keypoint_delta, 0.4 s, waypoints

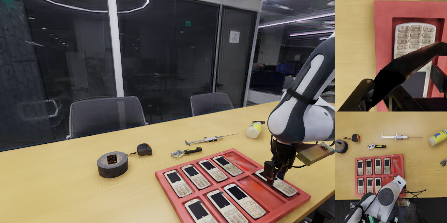R 405 435 499, 1 100 1, -90 1 -43, 55. Camera 473, 0 31 95, 100 0 0

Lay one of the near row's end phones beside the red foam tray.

R555467526488502490510500502
